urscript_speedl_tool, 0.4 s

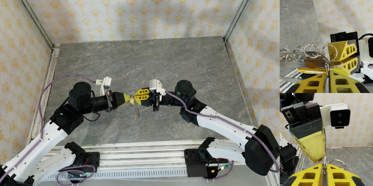R -23 677 354, -100 -1 8, 8 -3 100, 3. L -65 679 345, 91 28 32, 35 -92 -19, 2. Camera 975, -2 88 48, 100 2 0

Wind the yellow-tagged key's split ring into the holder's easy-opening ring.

speedl(in_tool([0.000, 0.005, -0.001, -0.16, 0.00, -0.08]), a=5) # right
rq_move(255) # right
speedl(in_tool([0.005, -0.003, 0.005, -0.04, 0.22, 0.12]), a=5) # left
rq_move(255) # left
